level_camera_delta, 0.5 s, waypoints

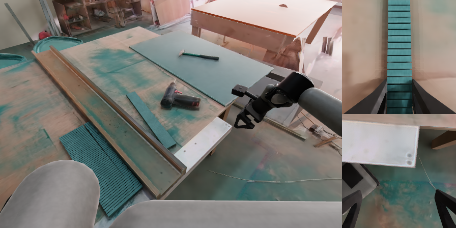R 283 488 448, -29 93 23, 65 1 76, 89. L -649 563 172, -41 82 40, 71 0 71, 28. Base. Camera 585, 0 72 70, 100 -1 0

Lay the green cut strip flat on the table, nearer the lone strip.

R500500500501501499500 L498500502500500500528 B500500500
